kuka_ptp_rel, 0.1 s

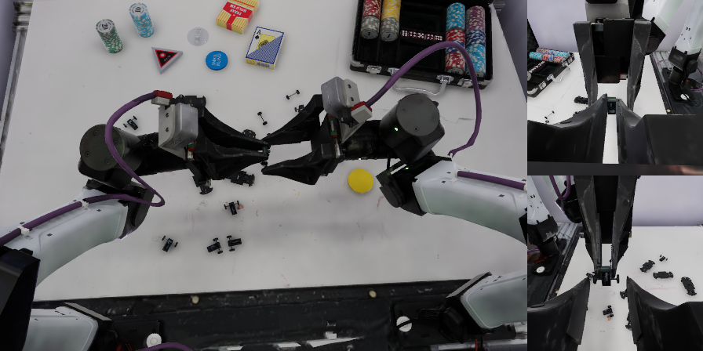R joints 28 89 35 65 -62 10, 245 1 219, -2 99 10, 100 2 -1, 46. L joints -26 86 33 73 62 -18, 244 18 239, 2 -99 15, -100 -2 0, 9. Camera -24 28 803, 37 -2 -93, -7 -100 0

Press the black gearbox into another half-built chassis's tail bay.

R: GRIP(41.2)
L: PTP_REL {A1 0.00, A2 0.00, A3 0.00, A4 -0.05, A5 0.00, A6 0.00}
L: GRIP(0.0)
